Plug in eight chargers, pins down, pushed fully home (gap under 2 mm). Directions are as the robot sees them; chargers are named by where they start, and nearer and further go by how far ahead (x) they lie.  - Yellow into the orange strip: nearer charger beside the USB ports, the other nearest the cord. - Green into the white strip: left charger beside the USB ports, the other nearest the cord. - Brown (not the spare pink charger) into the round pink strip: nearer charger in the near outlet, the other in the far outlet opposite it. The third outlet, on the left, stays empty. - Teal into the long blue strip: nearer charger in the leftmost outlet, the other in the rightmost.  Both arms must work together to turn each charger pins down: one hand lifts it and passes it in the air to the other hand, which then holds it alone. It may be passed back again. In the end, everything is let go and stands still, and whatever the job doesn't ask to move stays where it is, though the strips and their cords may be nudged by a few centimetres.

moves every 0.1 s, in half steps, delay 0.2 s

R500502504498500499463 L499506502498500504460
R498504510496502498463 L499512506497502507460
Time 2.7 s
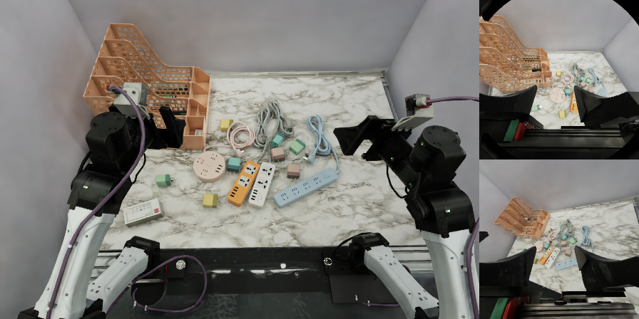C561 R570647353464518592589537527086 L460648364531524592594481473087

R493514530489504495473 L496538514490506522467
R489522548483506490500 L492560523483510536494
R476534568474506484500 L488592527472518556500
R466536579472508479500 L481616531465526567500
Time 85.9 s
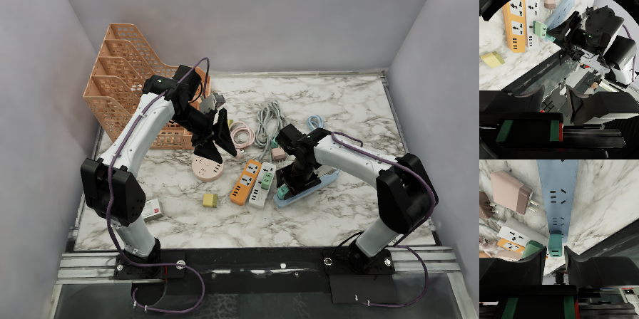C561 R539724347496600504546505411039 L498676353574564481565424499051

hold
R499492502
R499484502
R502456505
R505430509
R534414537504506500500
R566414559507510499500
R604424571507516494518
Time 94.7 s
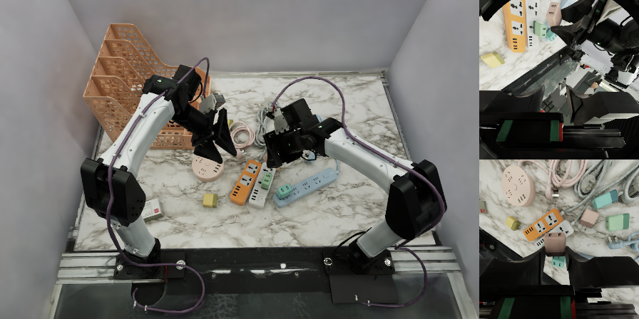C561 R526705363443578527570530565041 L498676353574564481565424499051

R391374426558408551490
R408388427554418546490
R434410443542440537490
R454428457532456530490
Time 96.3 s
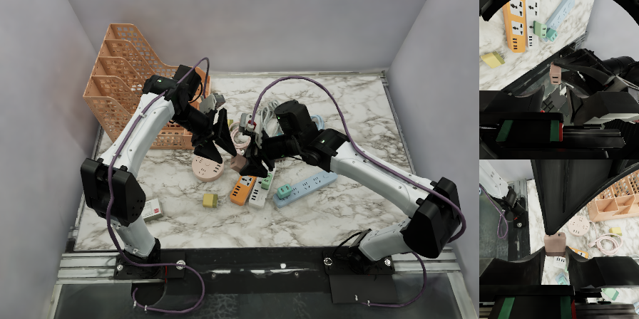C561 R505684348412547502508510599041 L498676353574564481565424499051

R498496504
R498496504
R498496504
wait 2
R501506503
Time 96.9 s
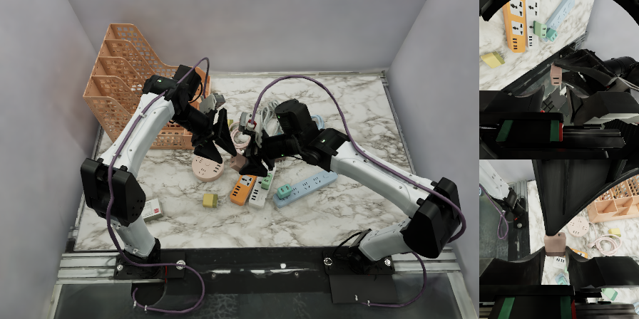C561 R505683349411546503508510599041 L498676353574564481565424499051

R502506501
R502506501
R502506501
R502506501
R502506501
R502506501
R502506501
R502506501
R502504501
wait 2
L503502499
L505504498
L516512499503500499500
L523518497
L524520496
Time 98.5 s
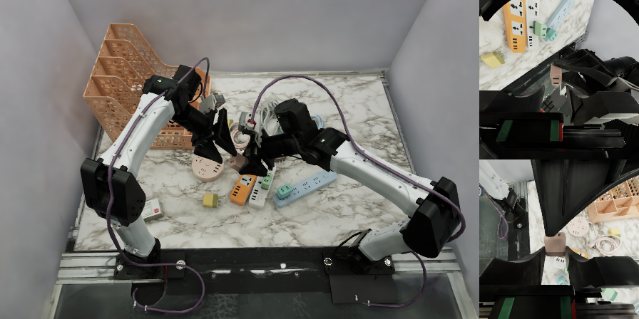C561 R505683349411546502508510599041 L498676353574564482565424499051

L522520495
L519516498
L516516499500494500500
L517516497
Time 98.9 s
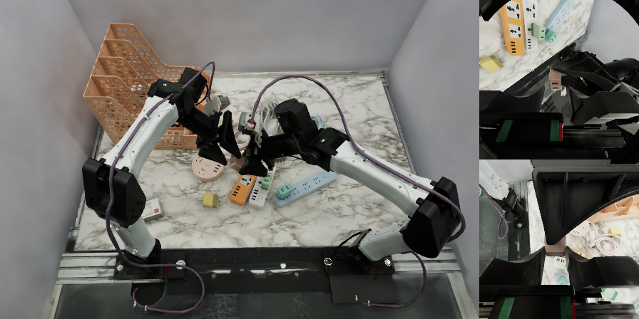C561 R505683349412547502508510599041 L501679353575564482565424497051

L515514496
L512512497
L512512497
L508512497
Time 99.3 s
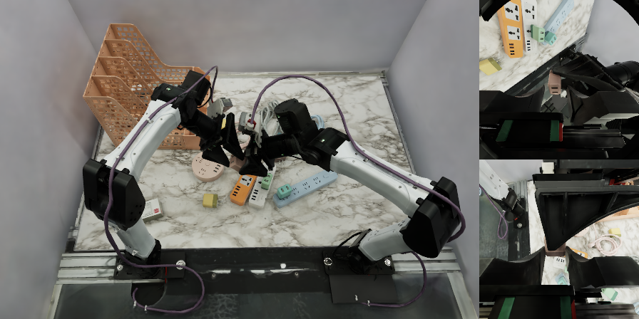C561 R505683349412547502508510599041 L503680352575564483565424497051

L506508496
L503506497
L502506496
L502506496
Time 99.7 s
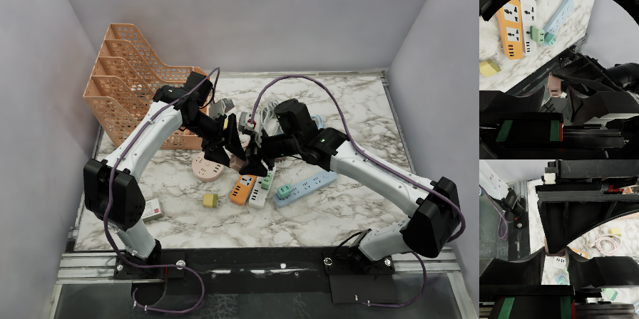C561 R505683349412547502508510599041 L504681352575564483565424497051

L501506494
L500504496
hold
hold
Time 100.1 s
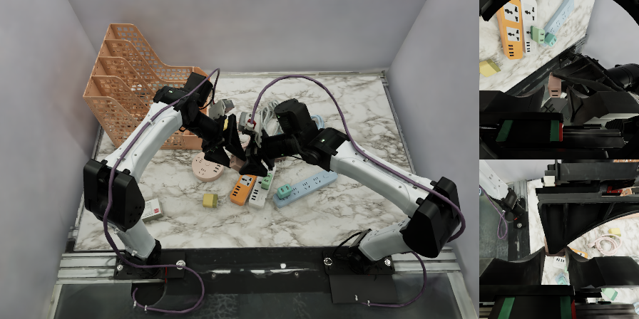C561 R505683349412547502508510599041 L504682352575564484565424498051

hold
hold
hold
L500500500500502500460
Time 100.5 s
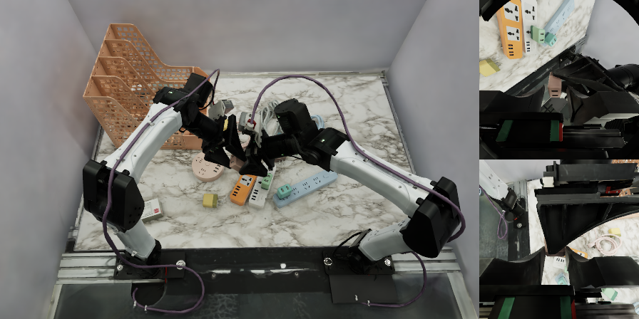C561 R505683349412547502508510599041 L504682352575564484565424499051

L500500500500500500460
L500500500500500500461
L503498499500500500475
L503498499500500500475
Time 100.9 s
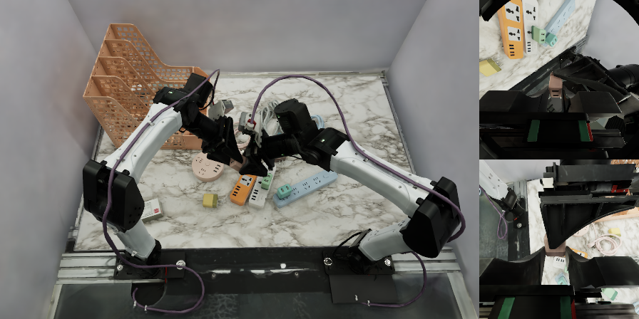C561 R505683349412547503508510599041 L504682352575565484565424498026

L503498499500500500475
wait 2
R500500500500500500517
R500500500500500500517
R500500500500500500516
hold
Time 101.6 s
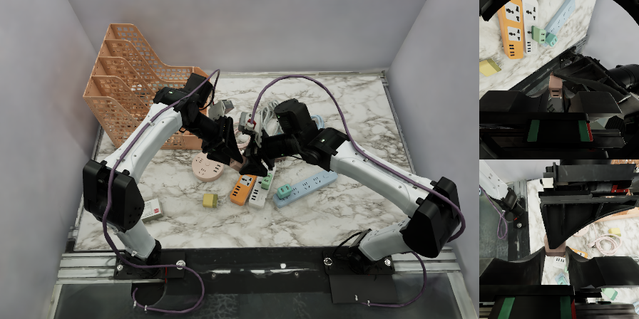C561 R505683349412547503508510599048 L504682352574565484565424498026

L496500505
L496500505
L497500503
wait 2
R507498499 L493494501
R516498499 L488488503
R544496500498504499500 L468488512495492506490
R572494497496504498500 L451486520488484517490
R581518526483524484500 L440514534477464536490
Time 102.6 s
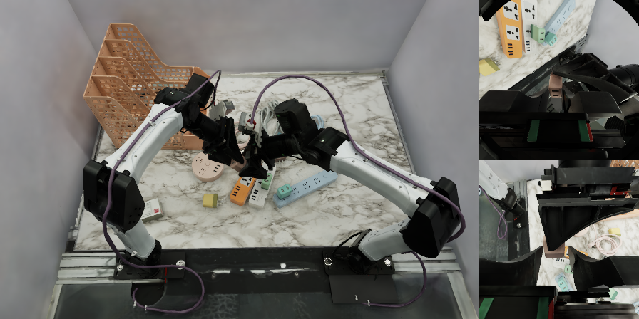C561 R505683349412547503508510599057 L504682352574565484566425499026

R573544547469542472500 L436548543464446554490
R558576566457558460500 L435584547453430569490
R553594586451572453500 L429600554448416575490
R560602591451580449500 L421600558454408576490
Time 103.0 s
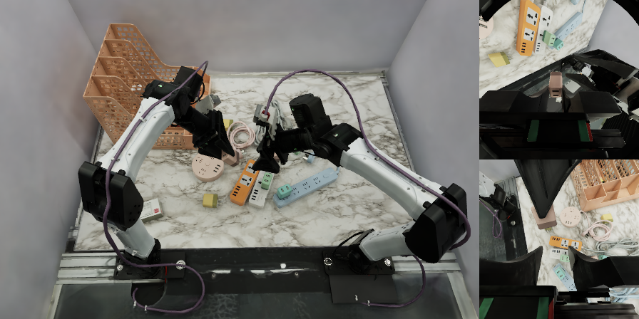C561 R515685355416553511522515596057 L497682357567573491574434514026

R569598591455586449500 L413594561462402577490
R576594585462588448500 L404592562470400576490
R582592581467590447500 L398594559473398578490
R589592574472590446500 L405594549480410568490
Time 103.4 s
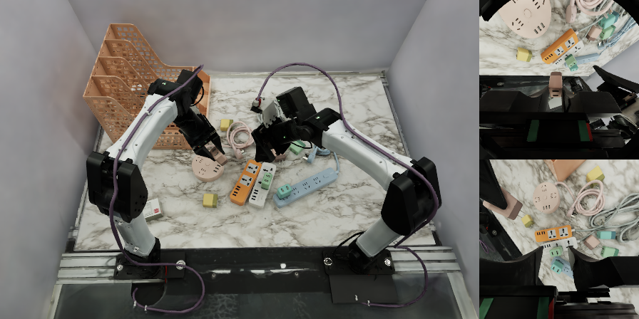C561 R522702371441577524563525574057 L485696365538592499575469558026

R596594570477590445500 L415590538484422559490
R587590551482576452500 L436578519487446543490
R576584537488562459500 L456570511491466529490
R554560516495540473500 L473560505494482519490
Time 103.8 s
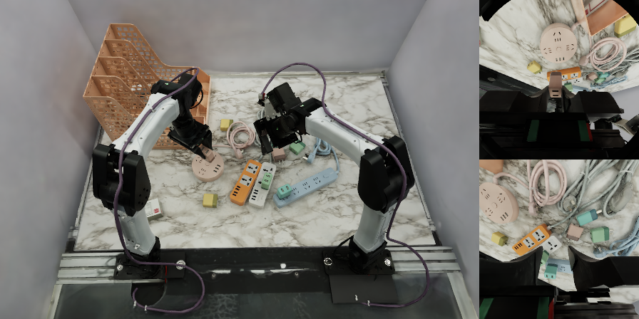C561 R531715381468590530588515546057 L476704371516599503556489582026

R533538509499526484500 L482554501493490515490
R521514503501516492500 L487548499493494510490
R517510501501510494500 L491548496493496510490
R515510500500508496500 L492546494491498509490
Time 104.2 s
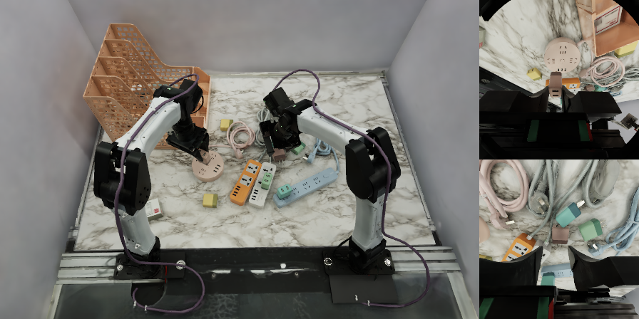C561 R537724384486594531596505528057 L473710372509599504549492587026

R514510498500506496500 L492542494491498509490
R514510498500506496500 L490534493491498509490
R514510498500506496500 L488532492491498509490
R512508497500504496500 L487528490491498511490
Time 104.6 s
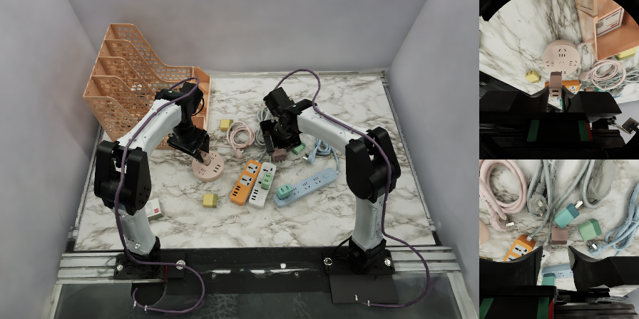C561 R537724385486594532596505527057 L473712372509599505549491587026

R510504498 L487528490491498511490
R504502500 L487528490491498511490
L487526490489498510490
L490524489490498508490
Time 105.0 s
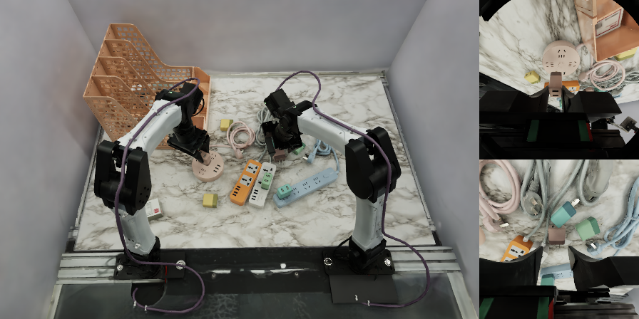C561 R538725384489594531597503525057 L473713372509599505549491587026

L492516490493498506490
L493506490
L496498494
L499494497
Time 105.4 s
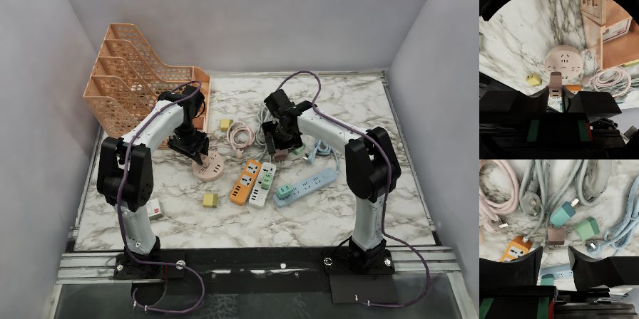C561 R539725385489594532597503524057 L472717371505600501548496588026

L501494498
L501494498
L501494498
L503494499
L502494501
L502494501
L502494501
L502494501
L502494501
L501496503
L502496501
L502496501
L502496501
hold
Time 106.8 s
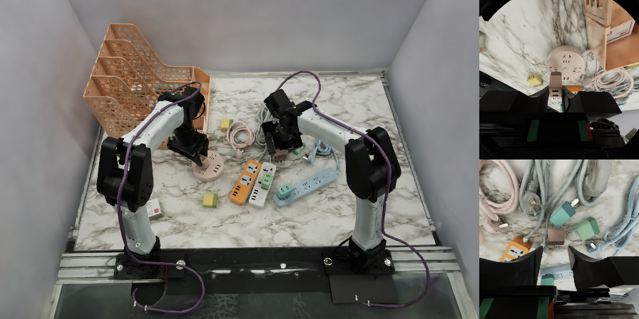C561 R539725384489594532597503524057 L472717371505600501548497588026

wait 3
L500504500
L501508498
L501514498
L500520496
L500518496
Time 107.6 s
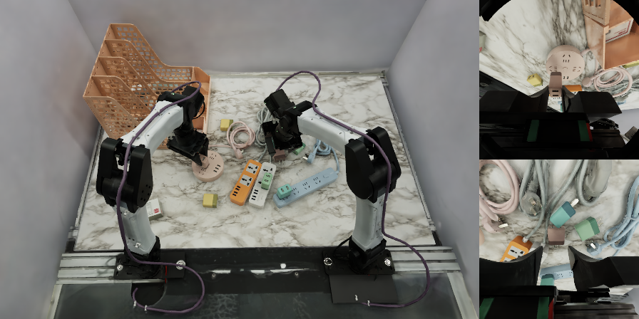C561 R539725384489594532597503524057 L472716371505600501548496588026

L502516501
L503514503
L503512503
L501512503
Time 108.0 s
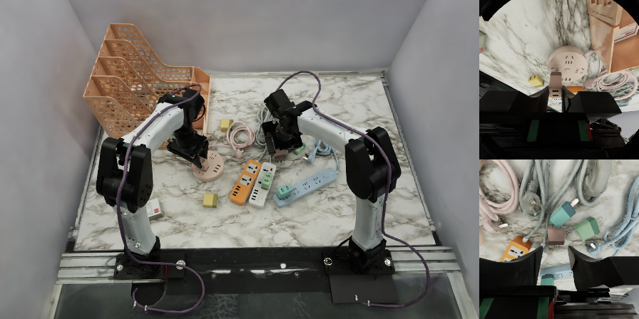C561 R539725384489594532597503524057 L471718370505600500548497588026

L501508503
L501508503
L502508501
L500508500
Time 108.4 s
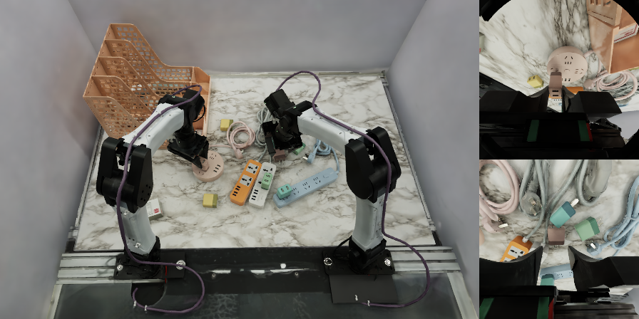C561 R539725384489594532597503524057 L472719370505600501548497588026

L500506500
hold
hold
hold
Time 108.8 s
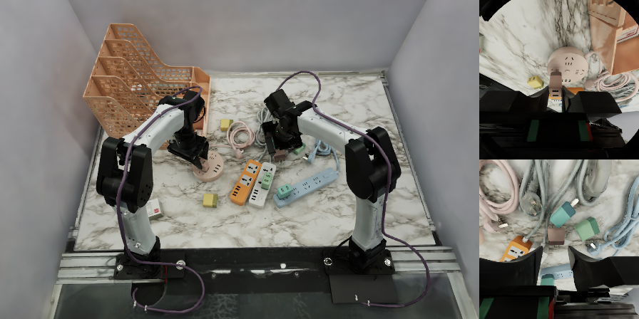C561 R539725384489594532597503524057 L472720370505600501548497588026

hold
hold
hold
L499498502
L497498503
L497498503
L498498505
hold
hold
L500498504
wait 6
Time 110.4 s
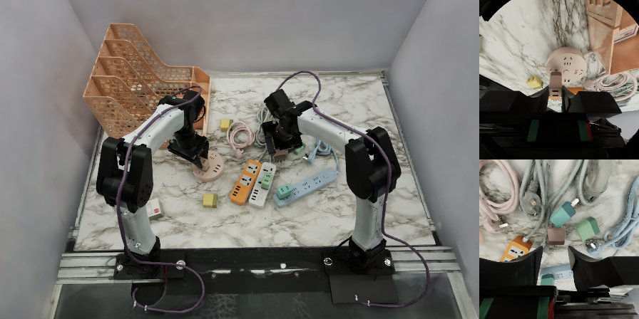C561 R539725384489594532597503525057 L472719371505600502548496588026

L498504499
L499504497
L499504497
L499504497
L499504497
hold
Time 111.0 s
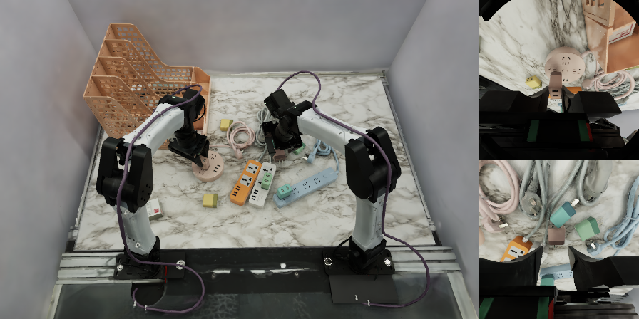C561 R539725384489594532597503525057 L472719371505600502548495588026

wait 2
L497500497
L498500495
L496500494
L496500494
L496500494
L496500494
L496500494
L496500494
L496500494
L498500495
L497498497
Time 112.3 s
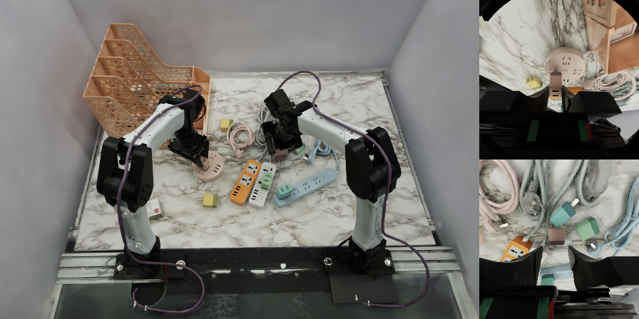C561 R539725384489594532597503525057 L472719371505600502549496587026

L498496499
L500496500
L500494500
L500494500
L499496502
hold
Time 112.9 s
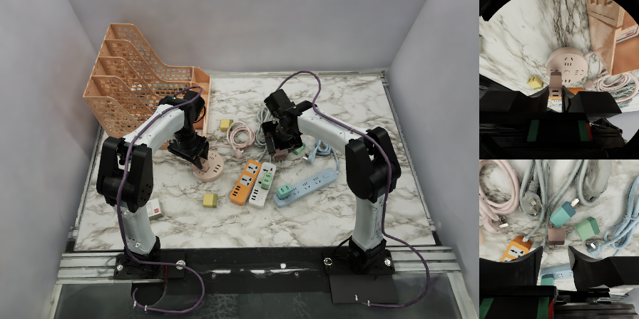C561 R539725384489594532597503525057 L472720370505600501549497587026

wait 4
L500504500
L500506500
L500506500
L502508501
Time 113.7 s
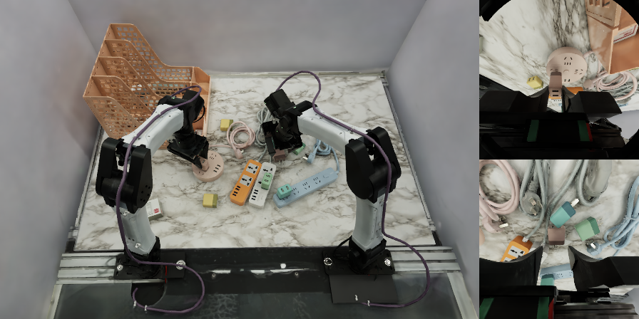C561 R539725384489594532597503525057 L471719370505600501548496587027

L501508503
L501508503
L503510503
L502512505
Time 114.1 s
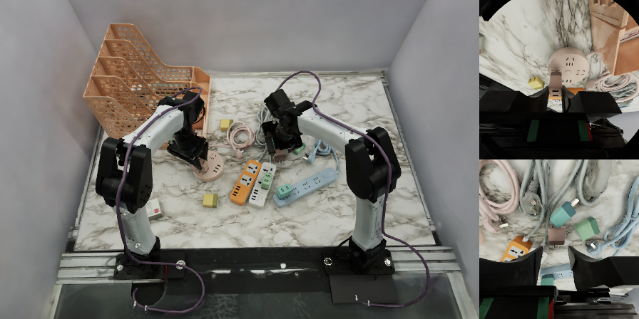C561 R539725384489594532597503525057 L471720369505600500548497587027

L504518506
L504522506
L504530506
L504538506
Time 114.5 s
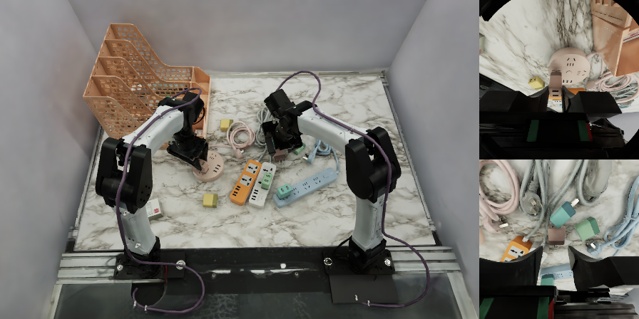C561 R539725384489594532597503525057 L471720369505600501548497587027

L503538508
L505544509
L505552509
L505552509
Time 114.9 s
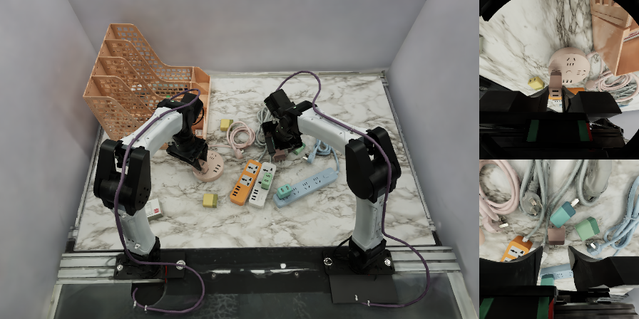C561 R539725384489594532597503525057 L471720369506600502548496587027

L505560509
L505568509
L505568509
L500500500500500500490
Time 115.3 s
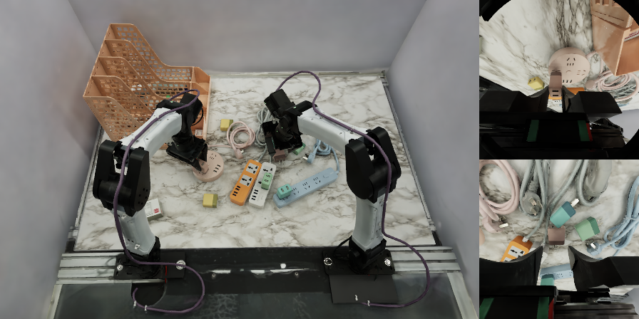C561 R539725384489594532597503525057 L471720369507600503548494588027

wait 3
L501498503
L501494503
L499480506
L499466511499498502490
L497454516500498504490
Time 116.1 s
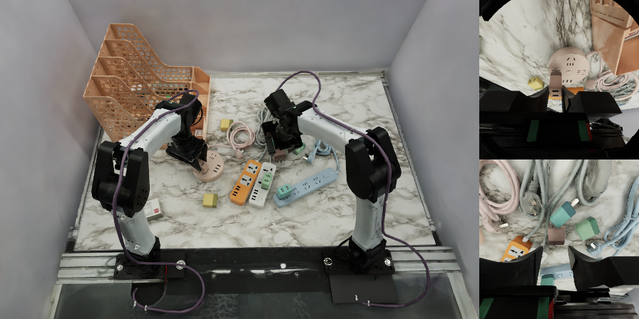C561 R539725384489594532597503525057 L471720369507600503548494588027

L496448523499498506490
L493464516497496507490
L489480510494496508490
L490500502494496508490
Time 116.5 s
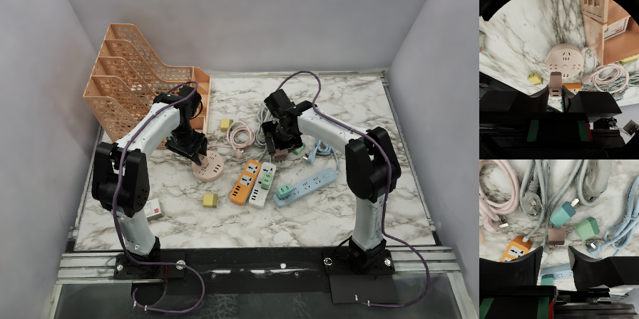C561 R539725384489594532597503525057 L471713371507600505548492587027

L492508503495498506490
L498516505498498505490
L501520507
L501522507
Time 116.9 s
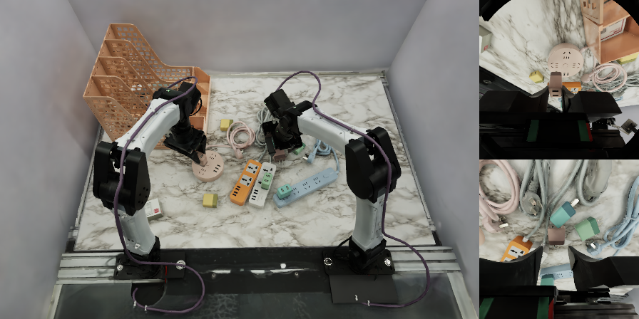C561 R539725384489594532597503525057 L471711371506600503548495588027

L502526505
L503532503498500505490
L503532503
L504532506
L503530508
L503526508
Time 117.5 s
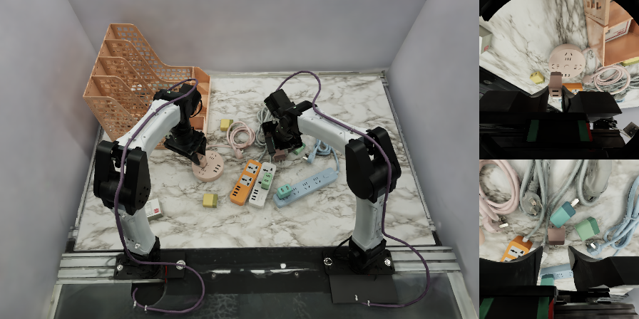C561 R539725384489594532597503525057 L470714370505600501548496588027

L503522508
L503520508
L503518508
L502516505
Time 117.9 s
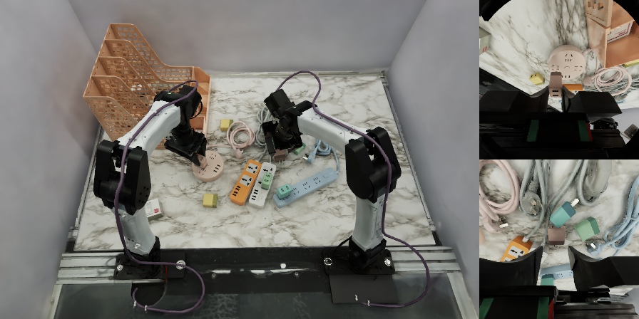C561 R539725384489594532597503525057 L470715370505600502548496588027

L503510503
L502504501
hold
hold
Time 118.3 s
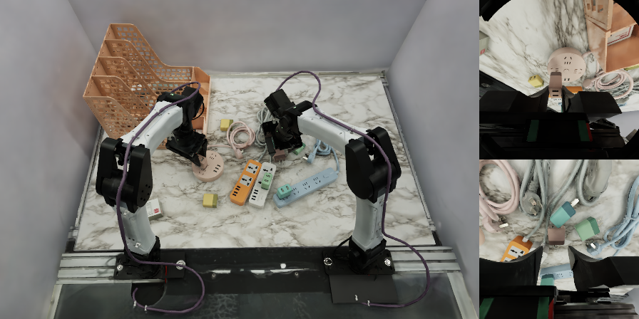C561 R539725384489594532597503525057 L471717371503600501548497588027

hold
hold
L503502497500502500490
L507504499
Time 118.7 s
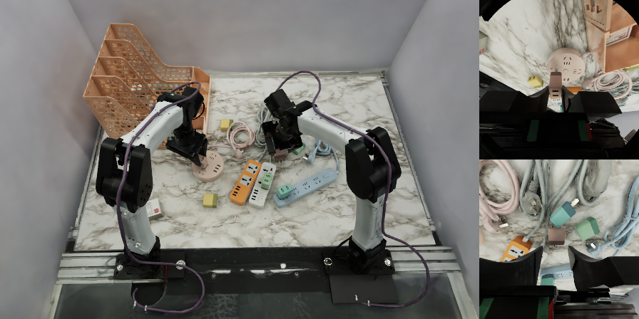C561 R539725384489594532597503525057 L471717371503600502547497588027

L508510497
L507514499
L504516500
L501514503
L502508505
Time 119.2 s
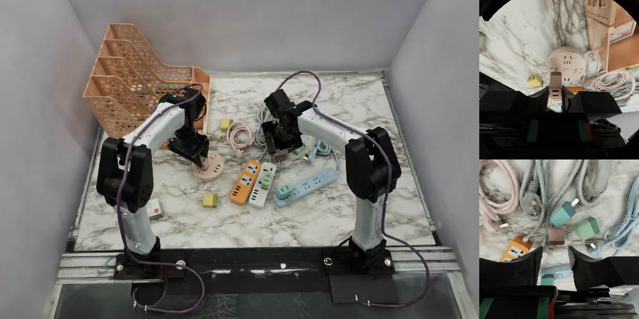C561 R539725384489594532597503525057 L472718370503600501548497588027

L501504503
hold
hold
hold
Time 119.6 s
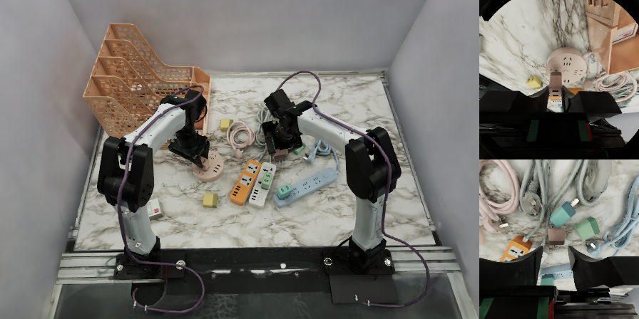C561 R539725384489594532597503525057 L472719371503600502548497588027

hold
L500500500500502500490
L501500498
L501500498500504500490
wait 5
L498502499
L498504499
L498506499
L500506500
